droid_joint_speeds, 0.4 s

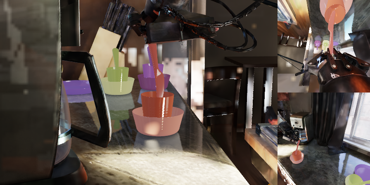R joints -4 -10 36 -136 -47 98 125, 427 40 216, 14 -81 -56, 97 22 -7, 22. Camera 479 1007 271, -2 -98 -19, -100 2 0

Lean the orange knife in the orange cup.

[-0.01, 0.11, 0.01, -0.03, -0.06, 0.04, 0.12, 1.00]
